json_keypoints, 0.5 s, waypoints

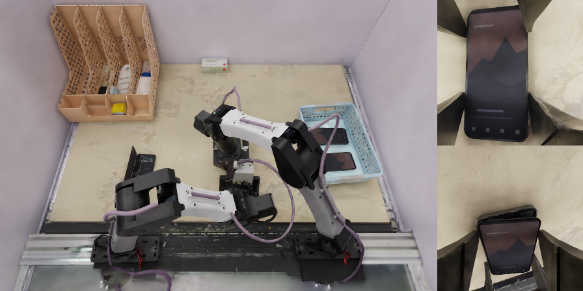R 270 -37 24, 9 -29 -95, -4 -96 29, 70. L 187 -39 19, 80 -2 -59, -3 -100 0, 70. Camera -111 33 859, 48 -1 -88, -2 -100 1
{"right": {"points": [259.7, -1.6, 138.5, 271.9, 6.1, 11.1, 268.5, -79.7, 37.3]}, "left": {"points": [89.9, -36.2, 90.0, 185.4, -83.6, 18.9, 187.7, 6.1, 18.7]}}

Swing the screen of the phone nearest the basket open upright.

{"right": {"points": [254.6, 19.7, 129.4, 272.3, 2.8, 4.3, 268.9, -73.7, 43.8]}, "left": {"points": [82.6, -27.6, 77.6, 169.3, -52.2, -5.2, 172.1, -3.9, -2.4]}}
